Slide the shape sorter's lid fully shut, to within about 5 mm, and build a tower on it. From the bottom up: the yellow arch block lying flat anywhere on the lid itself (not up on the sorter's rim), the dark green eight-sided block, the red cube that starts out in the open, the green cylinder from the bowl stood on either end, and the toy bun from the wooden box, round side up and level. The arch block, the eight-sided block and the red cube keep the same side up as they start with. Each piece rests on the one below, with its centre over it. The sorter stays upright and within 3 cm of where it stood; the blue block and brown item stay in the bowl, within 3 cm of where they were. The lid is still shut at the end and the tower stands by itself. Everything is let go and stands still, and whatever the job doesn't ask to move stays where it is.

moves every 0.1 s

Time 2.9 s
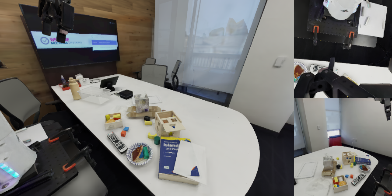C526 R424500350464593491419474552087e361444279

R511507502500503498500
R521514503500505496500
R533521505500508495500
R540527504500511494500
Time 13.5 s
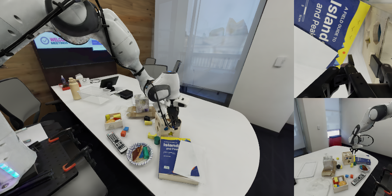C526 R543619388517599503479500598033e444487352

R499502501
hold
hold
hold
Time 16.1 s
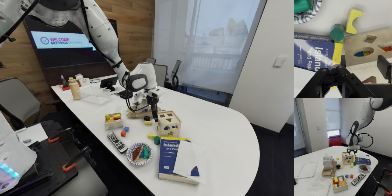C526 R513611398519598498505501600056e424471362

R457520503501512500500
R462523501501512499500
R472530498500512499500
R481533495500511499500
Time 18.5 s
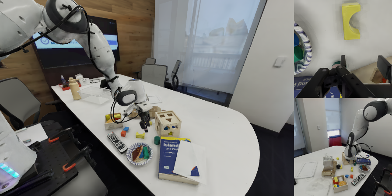C526 R501633400520598495526500597056e422484373

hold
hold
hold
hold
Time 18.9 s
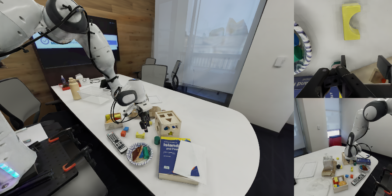C526 R501634400520598495525500597056e421484374

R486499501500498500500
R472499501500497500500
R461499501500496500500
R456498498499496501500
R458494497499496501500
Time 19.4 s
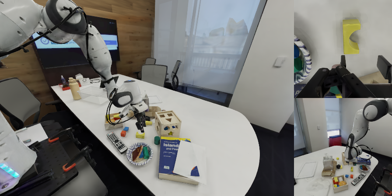C526 R493636402521598496521500598056e419484375

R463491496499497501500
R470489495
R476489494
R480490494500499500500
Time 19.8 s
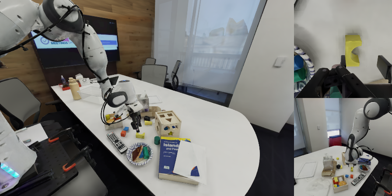C526 R486636402521598496518500598056e416482376

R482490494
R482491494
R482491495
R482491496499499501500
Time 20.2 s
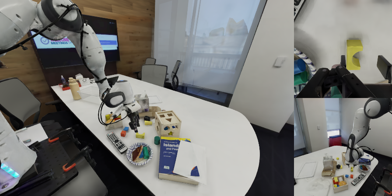C526 R483636402521598496517500598056e415481376

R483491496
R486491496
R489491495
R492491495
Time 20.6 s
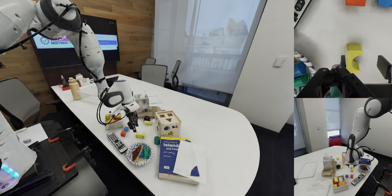C526 R481635402520598496516500599056e414480376

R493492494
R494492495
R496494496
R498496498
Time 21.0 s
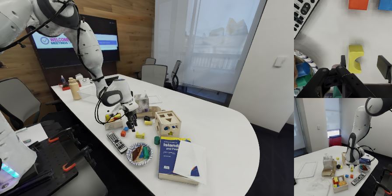C526 R479634401520598496516500599056e413478375

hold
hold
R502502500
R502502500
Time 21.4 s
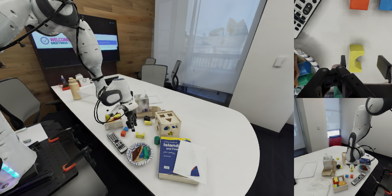C526 R479633401520598496516501599056e412477375

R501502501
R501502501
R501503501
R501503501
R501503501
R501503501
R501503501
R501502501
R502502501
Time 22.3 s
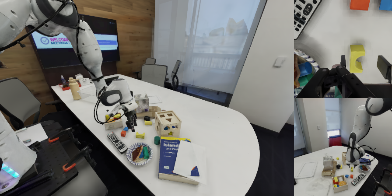C526 R479633401520598496517501599056e412477375

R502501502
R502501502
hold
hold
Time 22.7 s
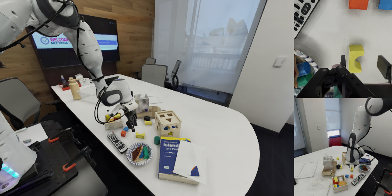C526 R479633401520598496517501599056e412478375

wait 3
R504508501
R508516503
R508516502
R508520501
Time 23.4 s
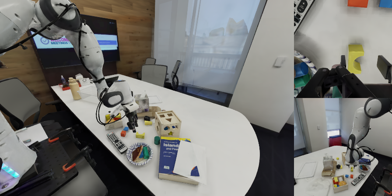C526 R481636402521598495517501599056e413481377

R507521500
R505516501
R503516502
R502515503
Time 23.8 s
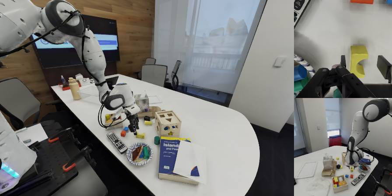C526 R482641401521598494517503599056e415485378

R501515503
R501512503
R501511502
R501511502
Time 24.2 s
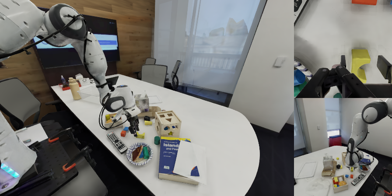C526 R482644401520598494517503599056e416487378

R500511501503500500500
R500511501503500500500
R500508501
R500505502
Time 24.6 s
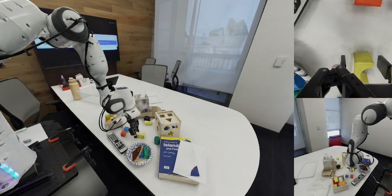C526 R482646400520598494517503598056e417489378

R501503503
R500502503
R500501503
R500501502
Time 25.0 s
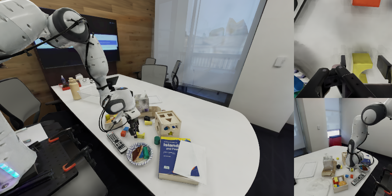C526 R482647401520598495518501598056e418490378

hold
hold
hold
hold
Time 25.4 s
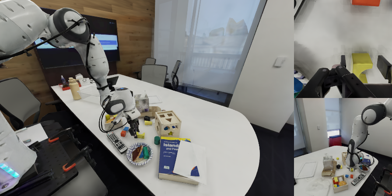C526 R482647401520598496518500598056e419490377

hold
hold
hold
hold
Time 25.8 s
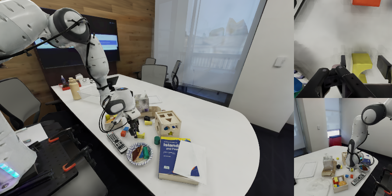C526 R482647401520598496517500599056e419490377

R500499500500500500460
R500499500500500500460
R500499500500500500460
R500499500500500500460
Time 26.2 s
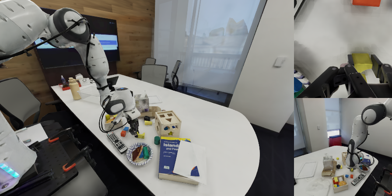C526 R482647401520598496517500599032e419490377

R500500500500500500465
R500500500500500500469
R500500500500500500469
R500500500500500500469
R500500500
R500500499
R500500499
hold
R497489497
R494479494
